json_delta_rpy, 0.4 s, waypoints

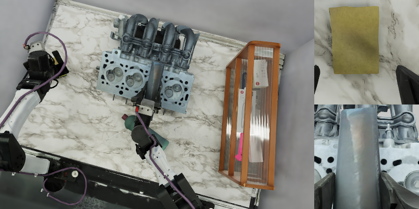R 420 -28 201, 100 1 9, 0 -100 6, 50. L 418 425 88, 54 42 -73, 60 -80 -1, 87. Camera 249 -94 1072, 13 4 -99, 25 -97 0

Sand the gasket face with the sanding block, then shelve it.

{"right": {"position": {"x": -3.0, "y": -80.3, "z": 22.3}, "rotation": {"roll": 4.0, "pitch": -2.9, "yaw": -0.5}, "grip": 0.34}, "left": {"position": {"x": 0.0, "y": 0.1, "z": -0.1}, "rotation": {"roll": 0.1, "pitch": 0.1, "yaw": 0.1}}}
